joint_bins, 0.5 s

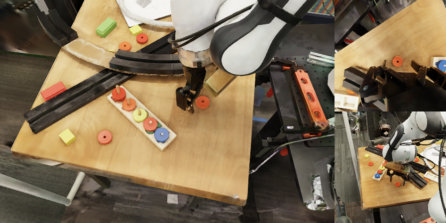R joints 3 16 2 -141 17 148 34, 436 64 14, -17 16 -97, 69 72 0, 82. Camera 525 410 634, 1 -45 -89, -100 -1 0

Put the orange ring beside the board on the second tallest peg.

128 128 128 128 128 128 128 255
